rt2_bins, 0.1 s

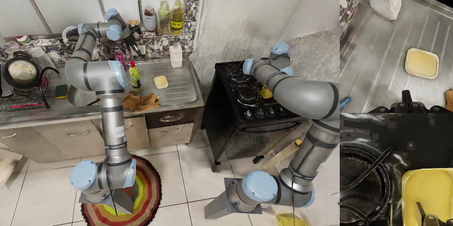R 629 -557 281, 5 -15 -99, 31 -94 16, 35. L 830 255 333, 3 -41 -91, -83 -52 20, 1. Camera -193 4 1159, 56 2 -83, 6 -100 1

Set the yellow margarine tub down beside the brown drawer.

0 128 128 127 128 128 128 155 128 128 128 128 128 128 255
